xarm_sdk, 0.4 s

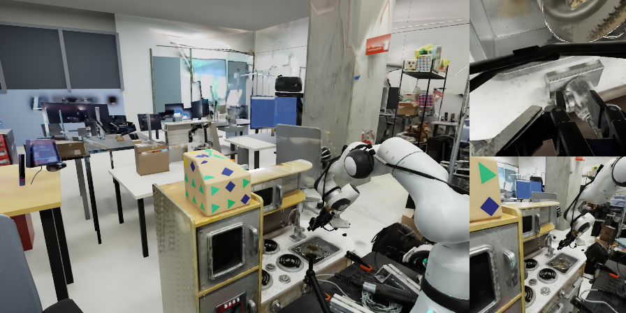R 696 -269 82, 52 24 -82, 1 96 29, 31. Camera -202 808 853, 81 -52 -26, -54 -84 0
arm.set_servo_cartesian([696.1, -268.9, 81.7, 160.6, 29.5, 169.7])
arm.set_gripper_position(297)

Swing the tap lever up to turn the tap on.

arm.set_servo_cartesian([741.4, -285.2, 95.2, 149.7, 42.3, 163.2])
arm.set_gripper_position(293)
